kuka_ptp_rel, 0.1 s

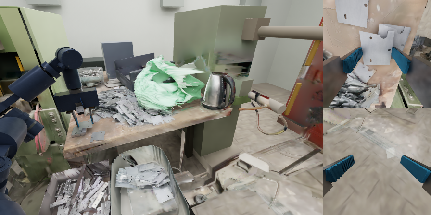R joints 123 -100 107 21 -57 -8 -142, 638 -430 -474, 74 -4 -68, -3 -100 2, 92. L joints -150 -26 123 -89 -75 119 107, 437 674 39, -1 0 -100, -84 54 0, 57. Torso joints 224. Base. Head 34 28. Camera 130 37 443, 73 49 -48, 55 -84 -1

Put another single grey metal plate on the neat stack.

R: GRIP(90.8)
L: PTP_REL {A1 0.04, A2 0.16, A3 -0.06, A4 -0.06, A5 -0.10, A6 -0.01, A7 0.73}
L: GRIP(50.3)
